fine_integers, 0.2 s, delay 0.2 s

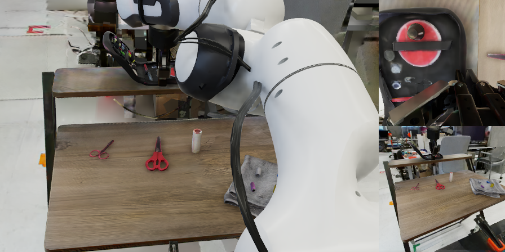R 829 149 146, 14 0 -99, -99 2 -14, 9. Camera -254 204 704, 83 -10 -54, -9 -99 5
82917,14945,14554,-21302,21652,-1483,944

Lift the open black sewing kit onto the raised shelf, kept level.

82915,14945,14549,-21291,21662,-1475,3289
